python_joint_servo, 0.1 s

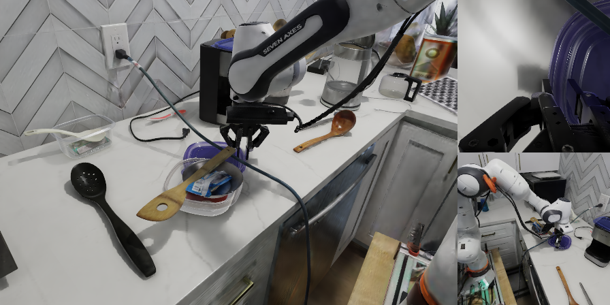R joints -8 4 -3 -128 0 133 38, 525 -107 16, 0 0 -100, 77 64 0, 22. Camera 159 509 468, 47 -70 -53, -81 -58 6
arm.servo_j([-0.139, 0.071, -0.059, -2.229, 0.002, 2.326, 0.666])
arm.gripper.move(0.022)

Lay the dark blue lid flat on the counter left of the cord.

arm.servo_j([-0.141, 0.074, -0.060, -2.223, 0.002, 2.322, 0.663])
arm.gripper.move(0.000)
